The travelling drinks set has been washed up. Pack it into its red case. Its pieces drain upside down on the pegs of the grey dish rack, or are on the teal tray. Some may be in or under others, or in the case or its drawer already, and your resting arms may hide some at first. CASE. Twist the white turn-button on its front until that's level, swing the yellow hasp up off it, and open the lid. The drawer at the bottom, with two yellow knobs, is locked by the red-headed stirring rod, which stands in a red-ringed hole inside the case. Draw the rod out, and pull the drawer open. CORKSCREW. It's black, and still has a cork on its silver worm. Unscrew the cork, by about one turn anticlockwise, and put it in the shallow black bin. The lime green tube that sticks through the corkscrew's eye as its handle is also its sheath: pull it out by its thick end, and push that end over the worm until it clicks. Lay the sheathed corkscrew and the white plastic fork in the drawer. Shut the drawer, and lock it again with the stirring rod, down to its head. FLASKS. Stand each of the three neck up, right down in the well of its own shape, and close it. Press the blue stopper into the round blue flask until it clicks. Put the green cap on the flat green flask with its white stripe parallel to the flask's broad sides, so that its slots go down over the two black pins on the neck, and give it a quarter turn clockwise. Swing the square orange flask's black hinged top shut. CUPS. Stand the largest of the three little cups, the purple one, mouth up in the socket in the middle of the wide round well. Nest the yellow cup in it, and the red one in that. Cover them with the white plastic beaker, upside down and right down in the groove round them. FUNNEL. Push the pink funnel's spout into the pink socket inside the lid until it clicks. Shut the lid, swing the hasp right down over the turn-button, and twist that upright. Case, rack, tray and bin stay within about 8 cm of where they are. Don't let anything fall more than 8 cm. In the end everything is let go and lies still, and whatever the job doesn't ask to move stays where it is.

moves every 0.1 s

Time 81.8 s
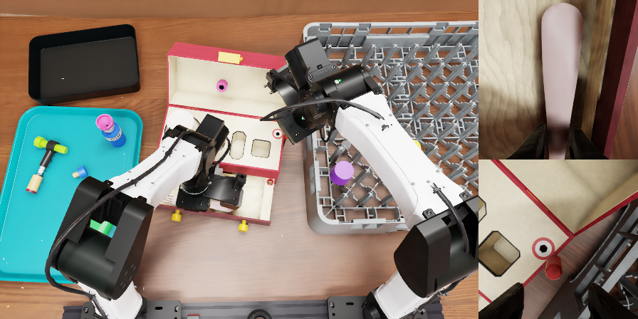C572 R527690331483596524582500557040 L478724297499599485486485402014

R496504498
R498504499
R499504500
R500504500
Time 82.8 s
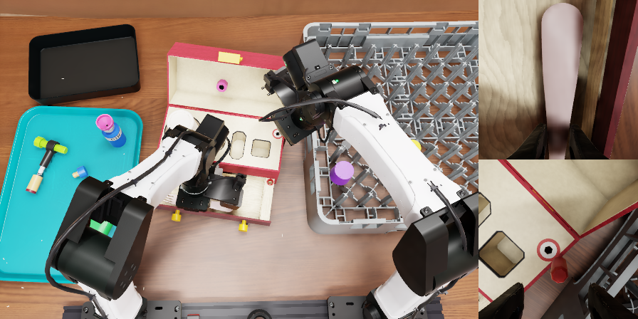C572 R526692330483596523581501558040 L478724297499599485486485402014

R499507500
R500508499
R500508500
R500507500
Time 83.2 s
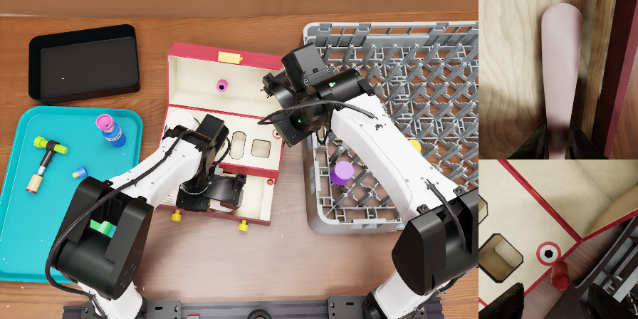C572 R526694331482596523581501559040 L478724297499599485486485402014

R500507500
R500508500
R500507500
R500508500
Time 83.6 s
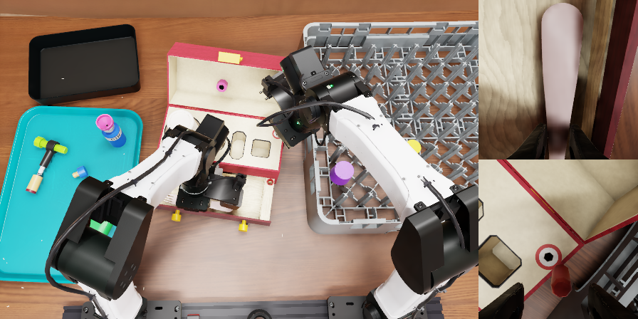C572 R525696331482596523581501559040 L478724297499599485486485402014

R500508501
R500507501
R501508500
R501508500
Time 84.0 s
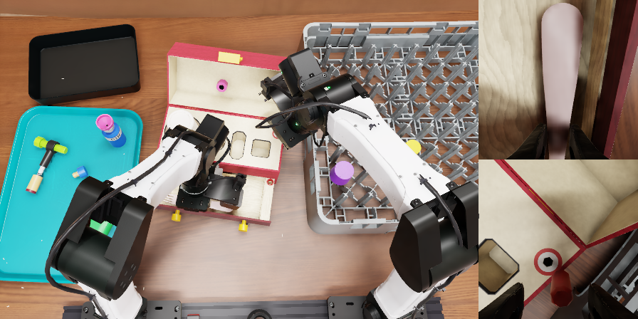C572 R525699331482596523581501559040 L478724297499599485486485402014

R501507500
R501508500
R500509501
R500508500
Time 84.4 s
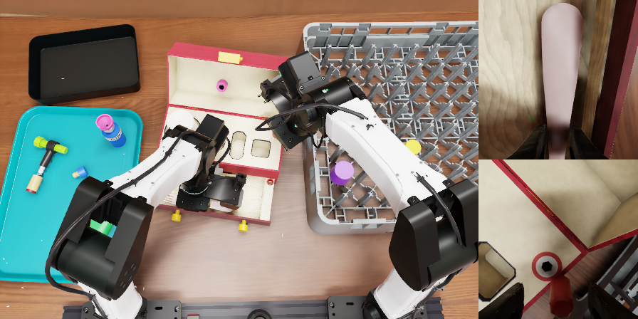C572 R525701331482596523581501559040 L478724297499599485486485402014

R501505500
R501502500
hold
hold
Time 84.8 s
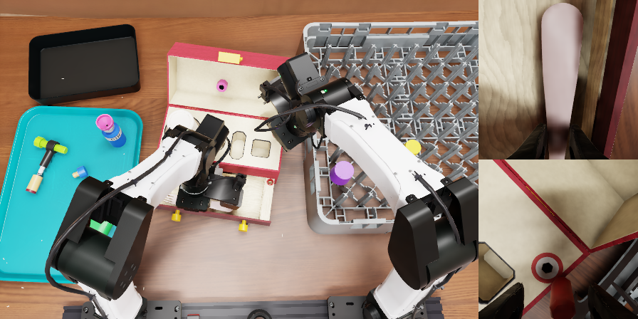C572 R525702331482596523581501559040 L478724297499599485486485402014

R501500500501501499468
R501500500501501499468
R501500500500501499486
R500500499500501500494
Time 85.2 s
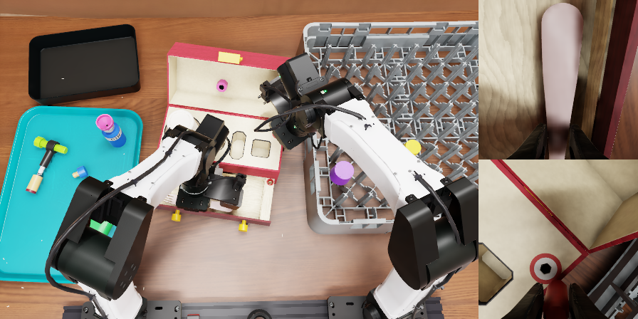C572 R525702331483596523581500559015 L478724297499599485486485402014

R500500500500501500494
R501500500500501500494
hold
hold
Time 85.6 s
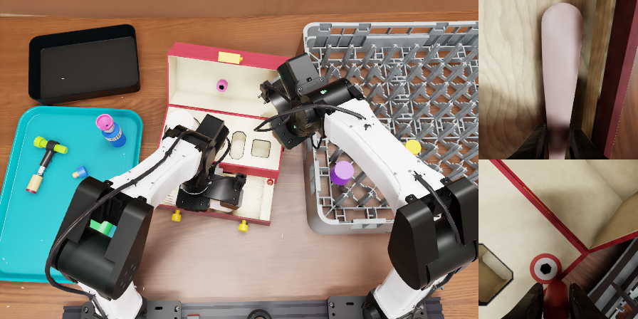C572 R525702331483596523581500558015 L478724297499599485486485402014

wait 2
R499490502501500500490
R499481504502500501490
R498471504
R497462507504499502490
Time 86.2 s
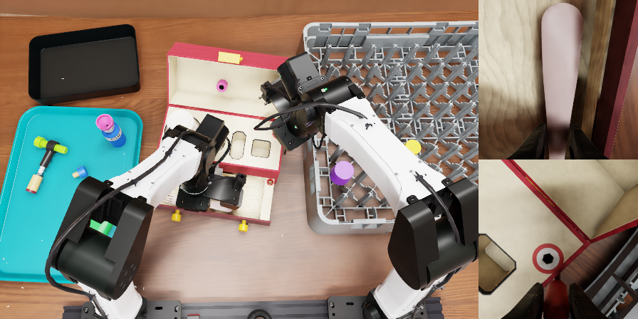C572 R526700330484597521582501558015 L478724297499599485486485402014

R496454510506500502490
R496451509505500502490
R497449508505500502490
R496449508506500503490
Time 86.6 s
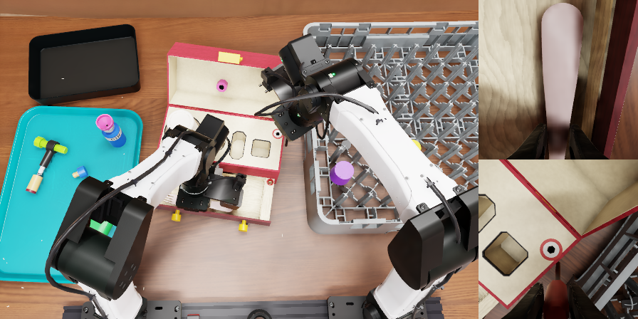C572 R525688331484596521581501558015 L478724297499599485486485402014

R497455507505500503490
R497458506504500502490
R498470506504500502490
R497482507504500502490
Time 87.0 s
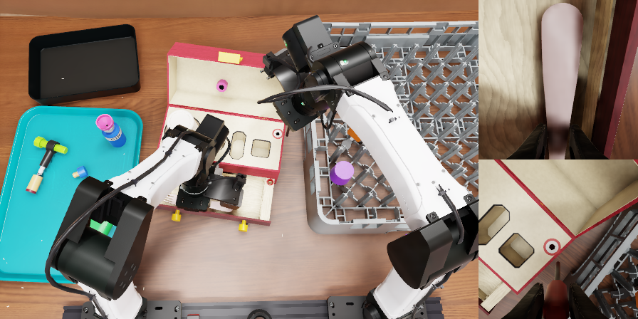C572 R525678331483596524581500558015 L478724297499599485486485402014

R494491506
R490491507
R488491508
R488492507
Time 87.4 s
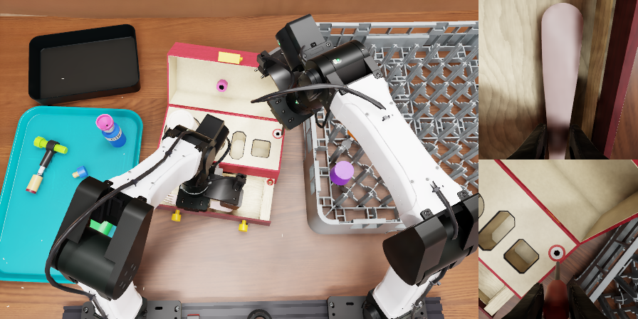C572 R522679332482595524581501559015 L478724297499599485486485402014

R492498505500500500490
R495505503
R498503503
R500500503
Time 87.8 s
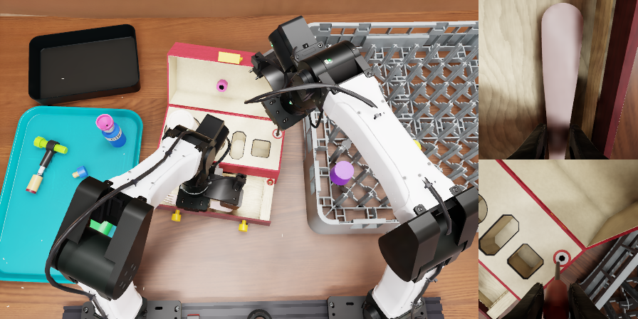C572 R520680332482596523581501559015 L478724297499599485486485402014

R501498502
R501498502
R501498502
R501498502
R501498502
R501498502
R501498502
R500498502
R500498502
R500498502
R500498502
R500498502
R500498502
R500498501
R500498501
R500498501
R499498501
R499498501
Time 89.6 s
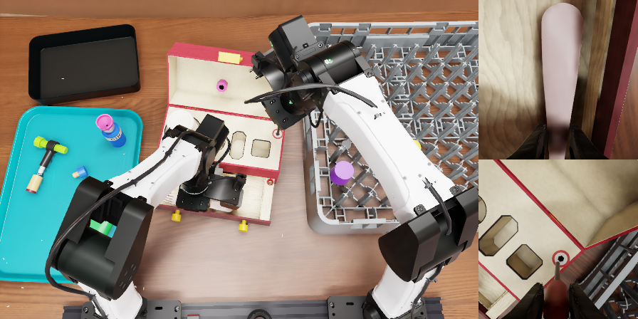C572 R520680333482596523581501559015 L478724297499599485486485402014

hold
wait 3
R501502502
R502503504
R501504504
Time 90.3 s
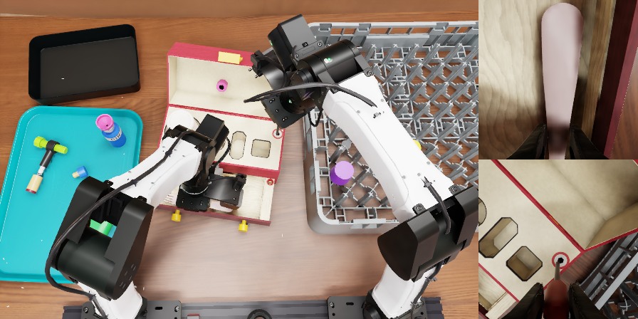C572 R520680333482596524581501559015 L478724297499599485486485402014

R501505503
R501503502
R502502501
R502503500
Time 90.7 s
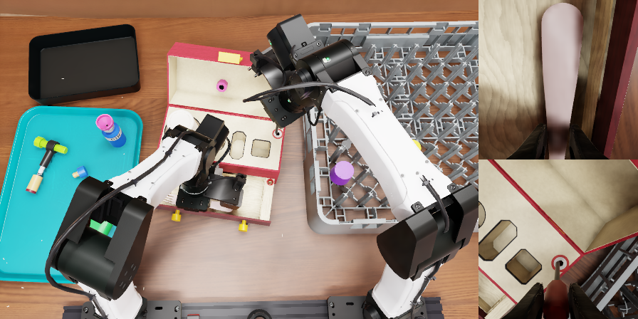C572 R520680334482595524581500559015 L478724297499599485486485402014

R502503500
R502503500
R502503500
R502503500
R502503499
R501503499
R501503498
R501503498
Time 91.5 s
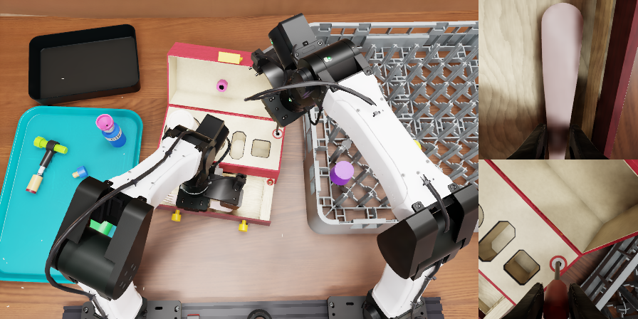C572 R520680334482595525581500558015 L478724297499599485486485402014

R500503498
R500502498
hold
hold
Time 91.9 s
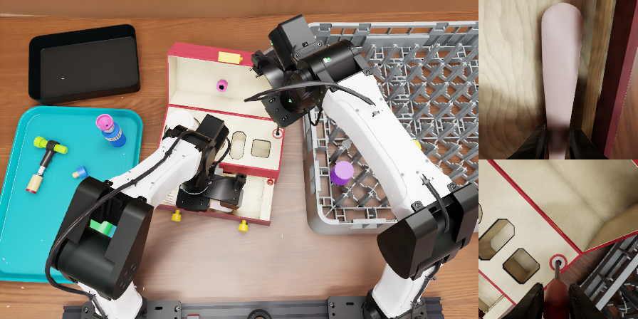C572 R520681334482596524581500559015 L478724297499599485486485402014

hold
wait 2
R500502500
R500504499
R501503499
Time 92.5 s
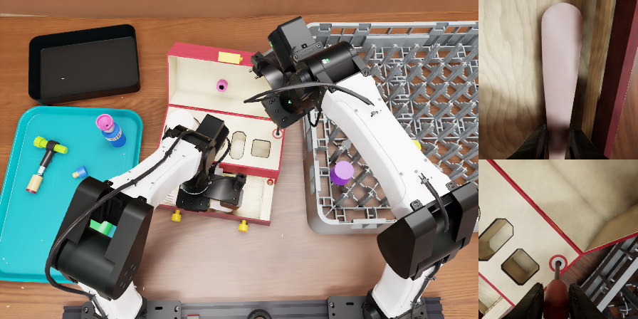C572 R520683334483596523581500559015 L478724297499599485486485402014

R501500498
R501499497503500501490
R502500496504500502490
R503498495504500503490
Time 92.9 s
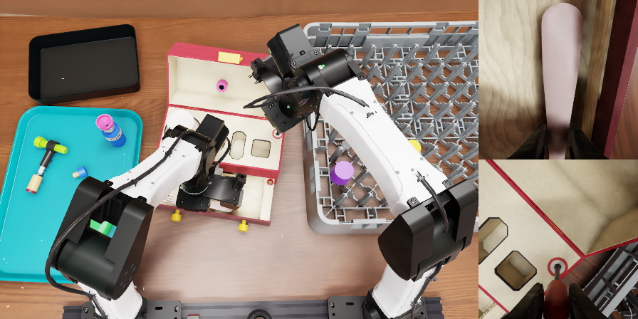C572 R520687334483596524581500559015 L478724297499599485486485402014

R503492495505500503490
R502491495504500503490
R502493496504500503490
R502495497503500503490
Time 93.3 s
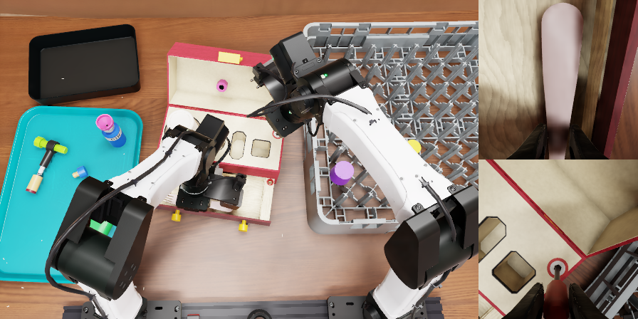C572 R521689333482595526581500559015 L478724297499599485486485402014

R502495496503500502490
R502495497502500502490
R501495497
R501495497
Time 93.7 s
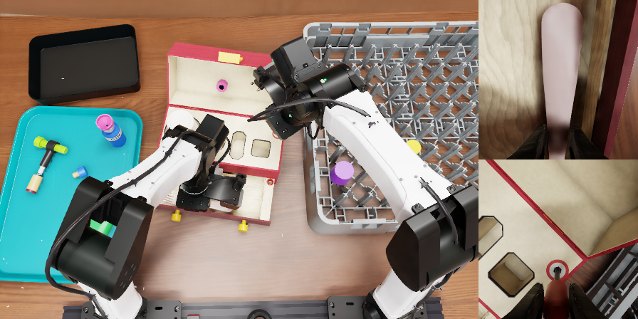C572 R521691333481595527581500559015 L478724297499599485486485402014

R501497497
R501498497
R501497497
R501496497
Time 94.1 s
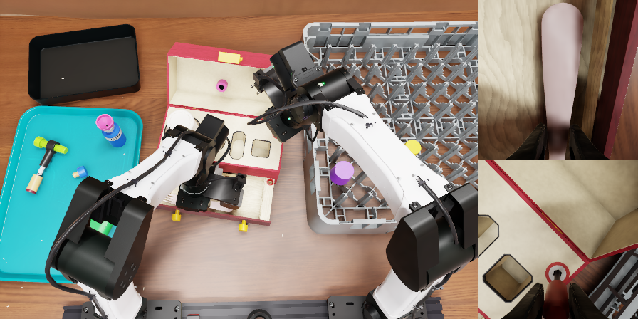C572 R521694333481594527581500559015 L478724297499599485486485402014

R501497497
R501496496
R501497496
R501497496
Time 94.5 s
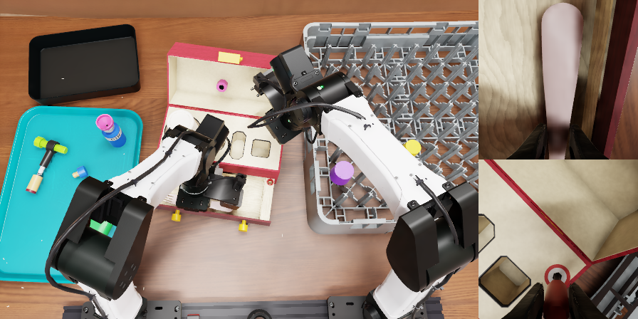C572 R521696333481594527581500559015 L478724297499599485486485402014

R501497496
R501498496
R501498496
R501498496
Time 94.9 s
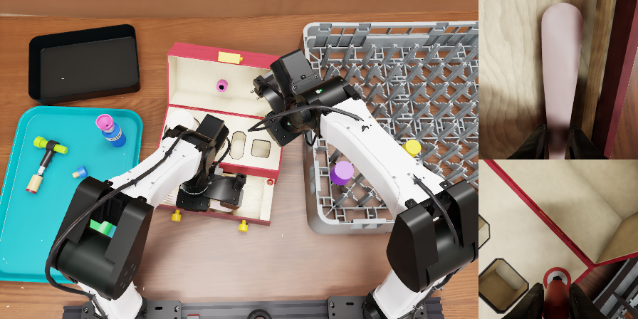C572 R521698333481594527581500559015 L478724297499599485486485402014

R501498496
R501499496
R501499496
R501500496
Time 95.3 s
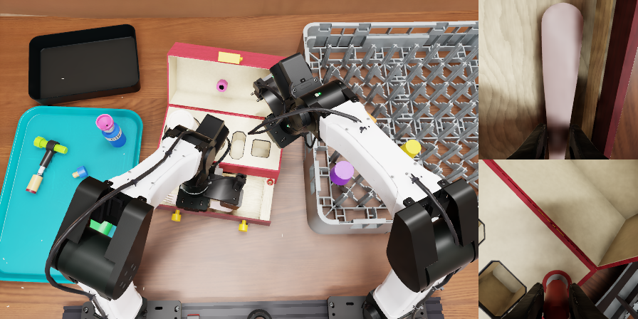C572 R521700333481594528581499559015 L478724297499599485486485402014

R501501496
R501501496500500500490
R501502496499500500490
R501504495
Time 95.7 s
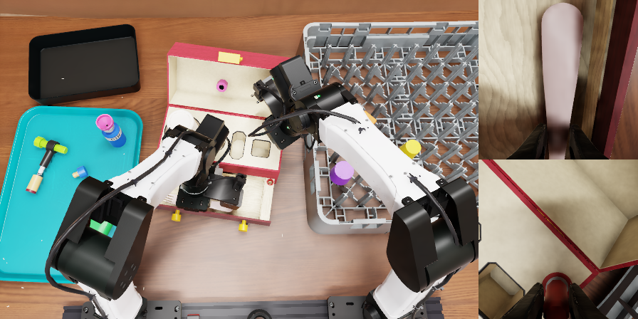C572 R521702333480594528581499559015 L478724297499599485486485402014

R501506495498500500490
R501506495
R501506495
R501506495
R501506495
R501506495
R501506495
R501506495
R501506495
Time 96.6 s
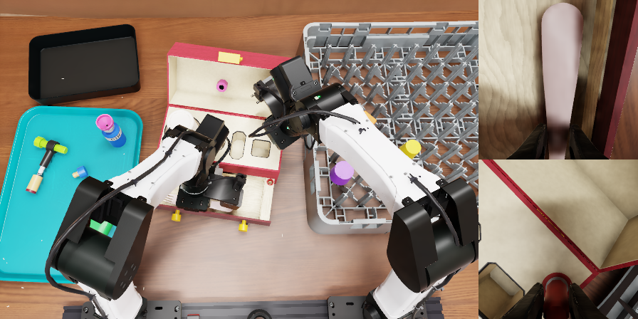C572 R521702333480594528581499559015 L478724297499599485486485402014

R499498500499500500490 L500500500500500500514
R497490505500500501490 L500500500500500500512
R497490505500500501518 L500500500500500500507
R497491505500500501518
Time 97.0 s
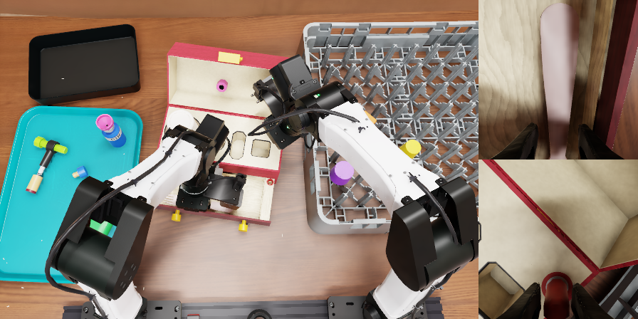C572 R521702333481594527581500559025 L478724297499599485486485402025

R497491505501500501513
R497491506
R497492506
R497492506
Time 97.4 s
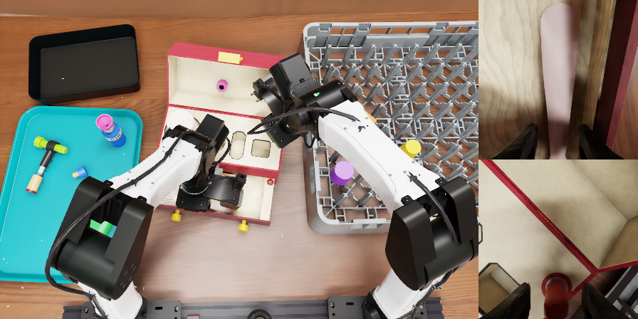C572 R521701334481594528581499559031 L478724297499599485486485402025

R497494504 L503483505502500499500
R499496502 L506466510505500498500
R501478498501500501500 L507454512506500497500
R503459495503500502500 L507449514506500497500
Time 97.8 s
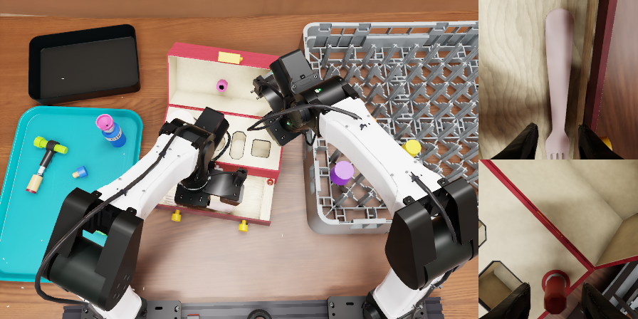C572 R521698333481595526581500558031 L479715298500599487485487402025

R502449496505500503500 L504456509504500498500
R502445495506500504500 L504463508
R517456492506504503500 L494471501504487497540
R531469488505509503500 L484476496505474494540
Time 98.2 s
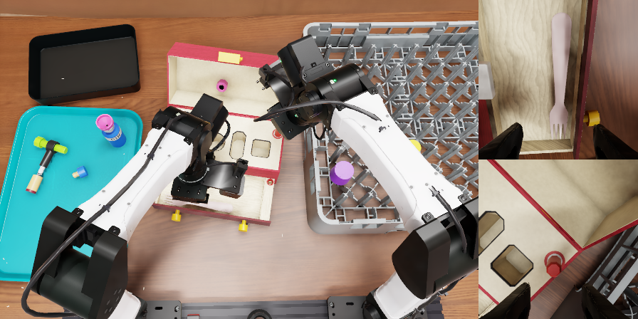C572 R524686332480594529582500557031 L479704299502600491489491401055

R550474481506515503500 L480466505509461490540
R562477472505519503500 L480459517512453486524
R566478467507522503500 L484449532515451483512
R566479465509524502500 L486441544517451480500
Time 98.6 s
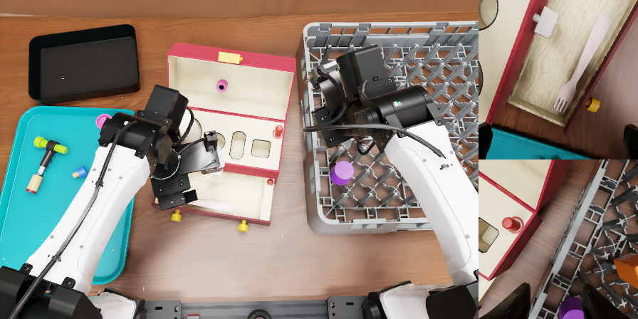C572 R544677325484591539592500539031 L471691305514598510532505406087

R563487458509525502500 L489449559513453481500
R562492456509526502500 L490461567507455481500
R557500452509526502500 L496485564501465484500
R552505451510526503500 L500504560497473487500
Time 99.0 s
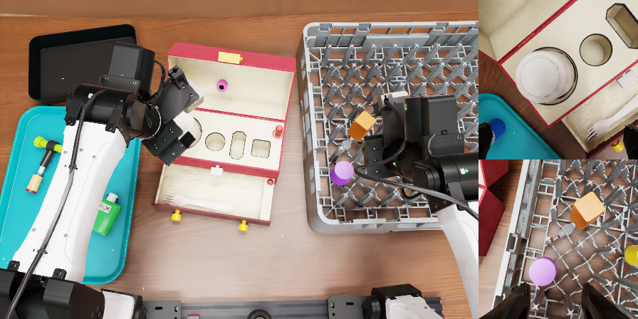C572 R564674310493586551599500513031 L469679325522593529569507428087

R540513459506521501500 L503522537494482492500
R531518469503517500500 L502531521494488494500
R518518483500511499500 L500524509495493496500
R510514491499506499500 L499519502495496498500
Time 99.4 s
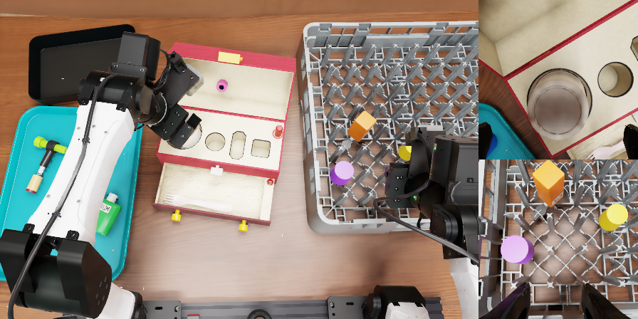C572 R572676300500583555600501498031 L470684332523593530576502435087

R505508496500504499500 L498514501496497499500
R504507497500503499500 L498512502496497499500
R504507497500503499500 L498512501496497499500
R504507497 L498511501496498499500
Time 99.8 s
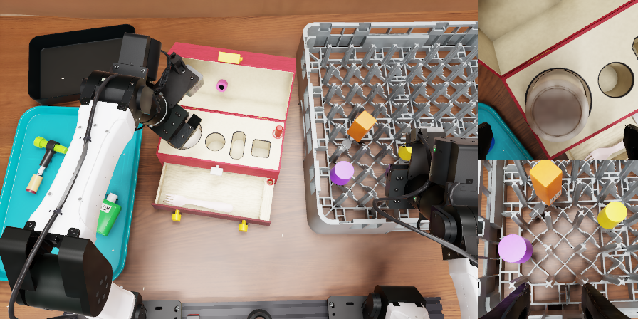C572 R573677300501584555600501497031 L470685332523593529577501436087

R503504497 L498510501497498499500
R502502498 L498507501
L499503500
hold
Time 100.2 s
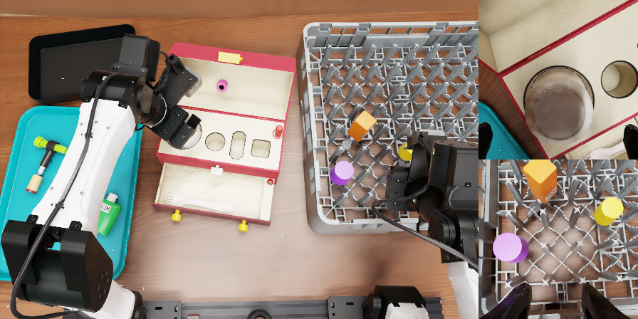C572 R573678299503583555600500495031 L469687332523593527578499437087

hold
hold
L500503501
L501506502500501501500
L501506501
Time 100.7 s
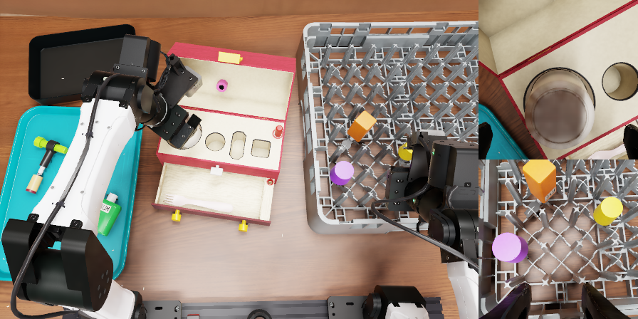C572 R573678299503583555600500495031 L470688333523593527578499437087

L501508501
L501508501
L501507501
L501508500500502501500
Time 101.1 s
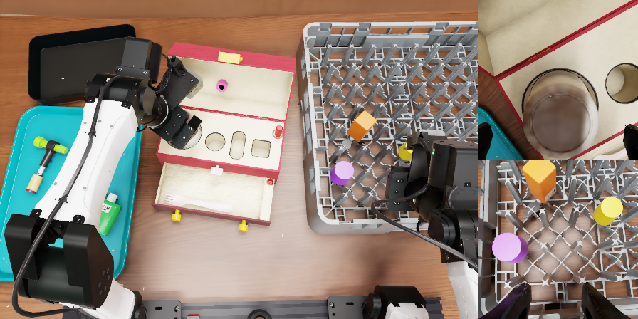C572 R573678299503583555600500495031 L470691333524593527578499437087

L502508500
L502507500
L502507500
L502507501
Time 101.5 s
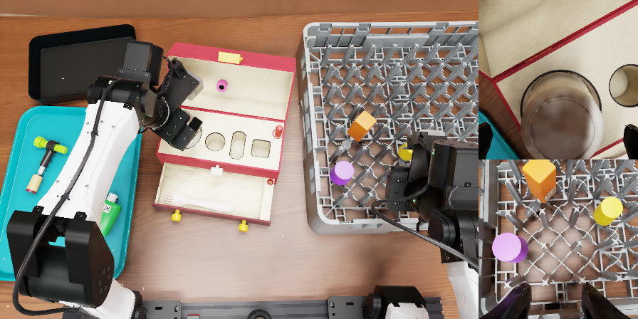C572 R573678299503583555600500495031 L470693333524593527578499437087

L502507500
L502508500
L503508500
L503507500
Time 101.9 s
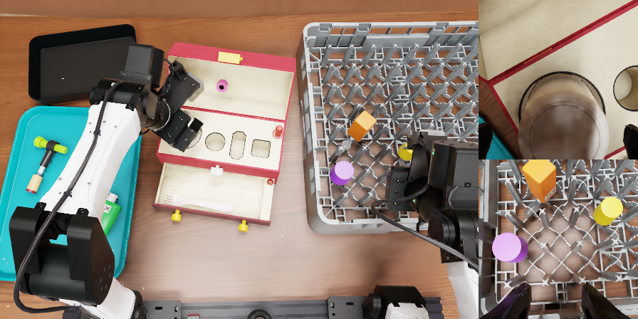C572 R573678299503583555600500495031 L470695334524593527578499437087

L503507499
L503508500
L503507500
L503505499
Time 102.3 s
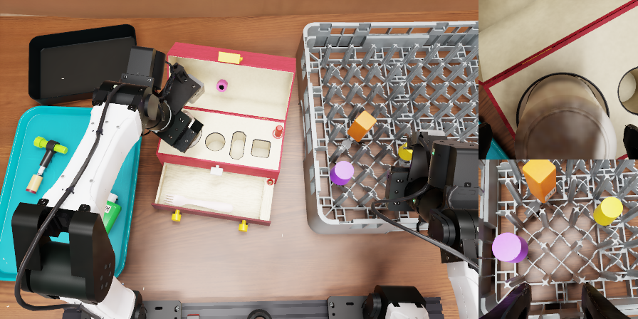C572 R573678299503583555600500495031 L470698334524593527578499437087

L503502499
L503500499
L503500500
L502500500
hold
L501500500501501501471
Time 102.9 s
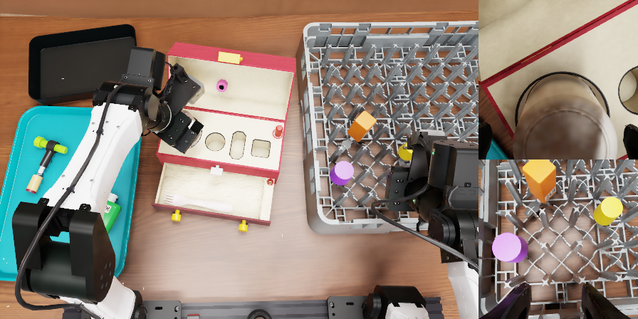C572 R573678299503583555600500495031 L470698334524593527578499437080

L501500500501501501471
L501500499500501501486
hold
hold
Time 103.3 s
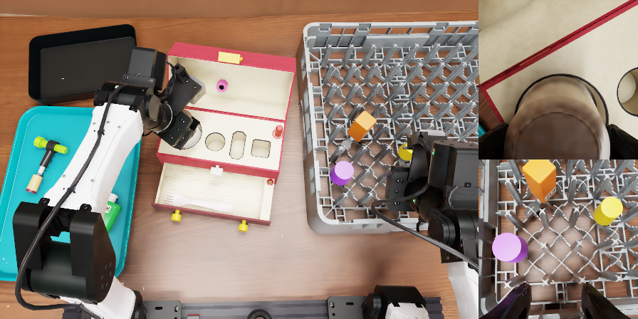C572 R573678299503583555600500495031 L470698334524593527577499437063

hold
L499500500500500501506
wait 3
L500485504501500500500
L501471507502500500500
L502455510504500499500
L501446511505500499500
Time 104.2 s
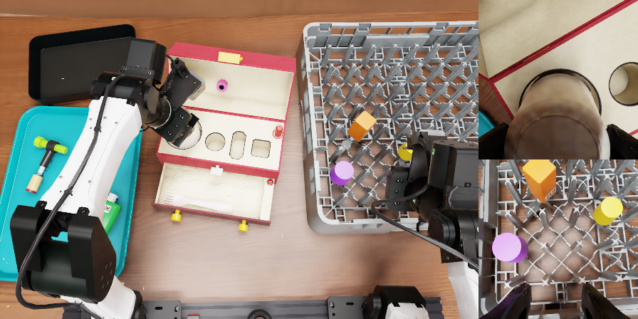C572 R573678299503583555600500495031 L470691333522594525577499436063

L491437509507496498500
L481432507510492498500
L458445502512482498500
L436455498513472498500
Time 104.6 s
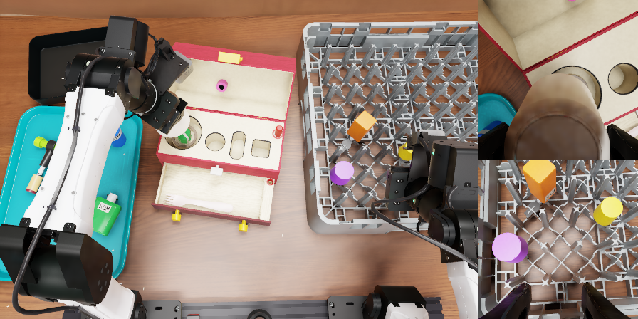C572 R573678299503583555600500495031 L463677334520593531582502443063

L424462490513465498500
L422471485512463498500
L425486479508462497500
L426496476506461497500
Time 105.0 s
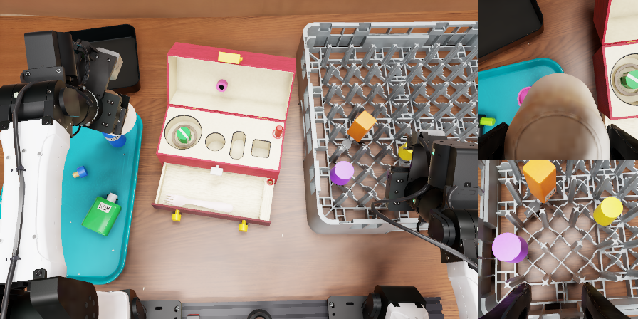C572 R573678299503583555600500495031 L437672330505589545597506477063

L430509471502461496500
L433517468500462496500
L438523463499462496500
L441524460499463496500
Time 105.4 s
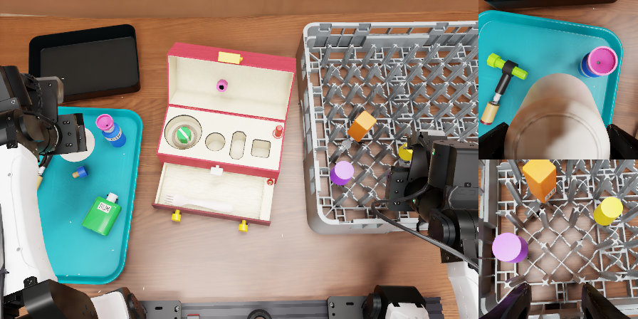C572 R573678299503583555600500495031 L415681319491591540599503516063

L446523454499462496500
L448522451500462497500
L453520445501461498500
L455519442502460499500
